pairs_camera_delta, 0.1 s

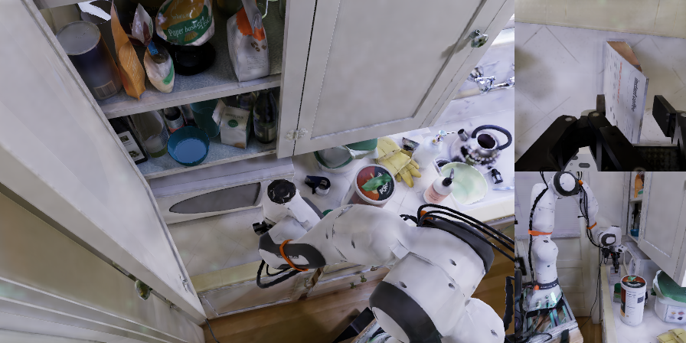R 53 188 1236, -1 40 91, -95 27 -13, 47. Camera 1314, 0 -45 -89

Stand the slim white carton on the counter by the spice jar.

position x=-1 y=+4 z=+9 rotation rx=-0.1 ry=-0.2 rz=+0.0 grip=+1
